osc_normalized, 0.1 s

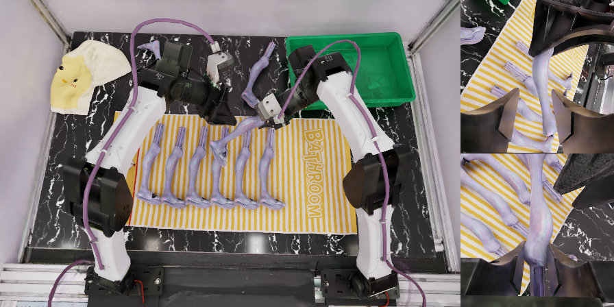R 404 -36 134, -28 77 -57, 81 51 29, 30. L 405 41 166, 5 -85 -52, -75 -38 55, 49. Camera 63 40 911, 31 0 -95, 1 -100 1

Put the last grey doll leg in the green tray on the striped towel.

[0.000, 0.000, 0.000, 0.000, 0.000, 0.000, 1.00, -0.013, -0.055, -0.035, 0.004, -0.017, 0.008, -0.16]
